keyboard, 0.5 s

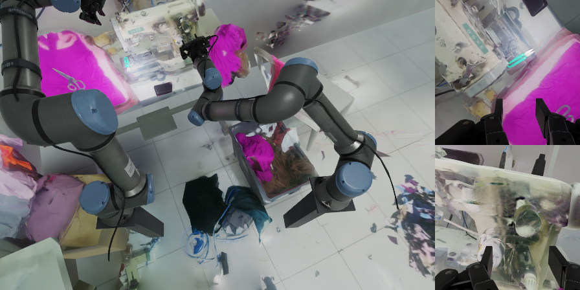R -151 837 958, -38 13 92, 90 -19 40, 60. L -479 654 876, -5 95 29, -27 27 -92, 36. Camera 1093, -2 90 44, 100 2 0

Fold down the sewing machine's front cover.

R> a50 f80 w3 k26 e2 l2 x1 L> x1
